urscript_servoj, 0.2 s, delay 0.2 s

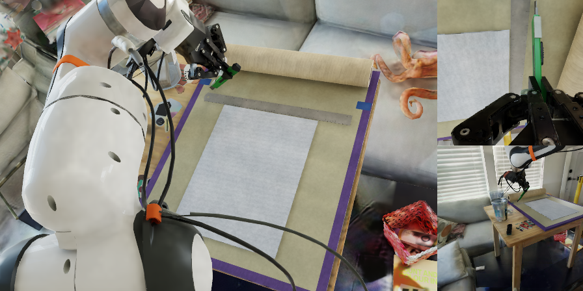R joints 10 30 0 -71 -25 98 120, 712 20 110, 5 -41 -91, 96 -22 16, 8. Camera 151 -179 724, 51 26 -82, 13 -97 -22
servoj([0.1753, 0.5187, 0.0041, -1.2343, -0.4387, 1.7120, 2.0938])
rq_move(233)

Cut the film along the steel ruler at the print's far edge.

servoj([0.1609, 0.5231, 0.0043, -1.2357, -0.4300, 1.7178, 2.0781])
rq_move(254)
